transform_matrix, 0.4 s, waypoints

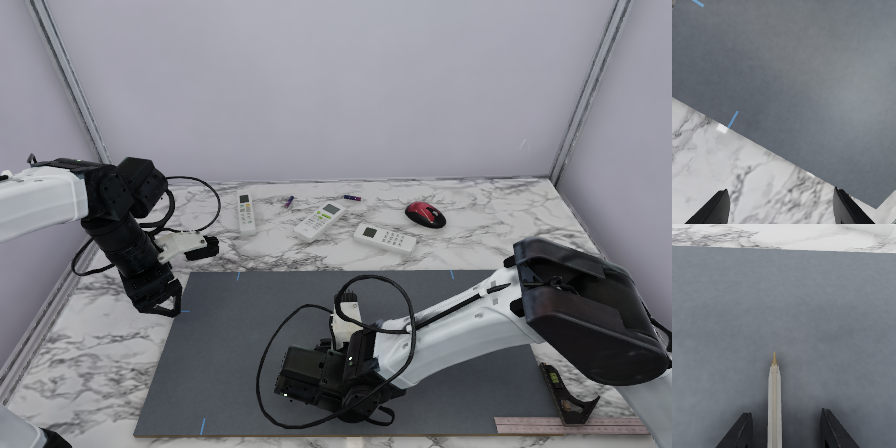R 230 10 28, 82 -2 -58, -1 -100 2, 41. L 270 301 121, 9 -14 -99, -86 -51 0, 61. Camera -186 36 656, 76 -2 -65, -3 -100 -1
right matrix: 0.579 -0.005 0.815 0.230 0.016 -1.000 -0.018 0.010 0.815 0.023 -0.579 0.028; gripper: 0.041
left matrix: 0.507 -0.858 0.087 0.270 -0.845 -0.514 -0.145 0.301 0.169 0.000 -0.986 0.121; gripper: 0.061

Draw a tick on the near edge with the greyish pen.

right matrix: 0.571 -0.007 0.821 0.230 -0.013 -1.000 0.001 0.016 0.821 -0.011 -0.571 0.022; gripper: 0.040
left gripper: 0.062
